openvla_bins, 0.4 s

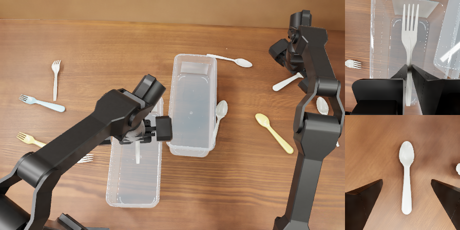R 398 -134 921, 33 24 91, 50 78 -38, 86. L -96 58 755, -3 26 96, 100 -6 4, 6. Camera 808, 1 -44 -90

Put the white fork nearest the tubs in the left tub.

128 129 129 128 128 128 137 127 127 128 129 127 127 0
